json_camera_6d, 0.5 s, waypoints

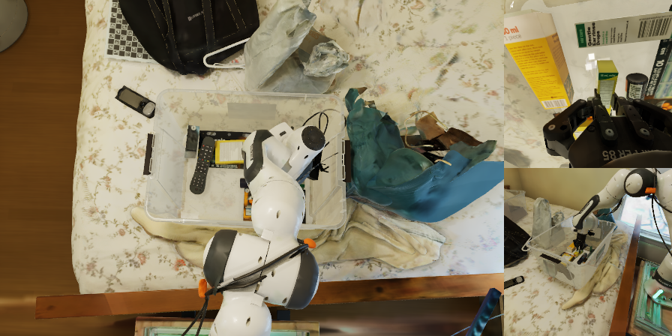R 67 -12 1437, -26 19 95, -17 96 -24, 21. Camera 1423, 0 -24 -97
{"arm": {"position": [0.067, -0.012, 1.437], "rotation": [0.949, 0.226, 0.220, -0.172, 0.956, -0.239], "gripper": 0.021}}

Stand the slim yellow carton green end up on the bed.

{"arm": {"position": [0.068, -0.018, 1.421], "rotation": [0.949, 0.223, 0.221, -0.171, 0.958, -0.231], "gripper": 0.000}}
